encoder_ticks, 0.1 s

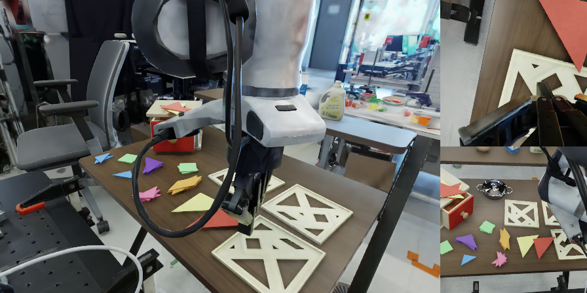R joints 4 29 -20 -131 26 157 34, 493 -169 53, 0 2 -100, 95 31 1, 0. Camera 249 -348 318, 65 64 -41, 71 -70 4
2092,2376,1818,563,2339,3831,2439,0

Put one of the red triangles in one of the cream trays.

2118,2359,1816,557,2304,3825,2432,40
